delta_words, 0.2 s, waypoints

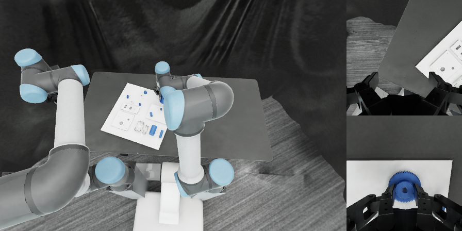R -50 1021 666, 0 100 0, 94 0 -33, 31. L -521 783 493, 0 100 0, 91 0 41, 85. Camera 1056, 1 89 46, 100 -1 0

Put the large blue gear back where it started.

R up 6 away 1 open 17 L right 0 close 1
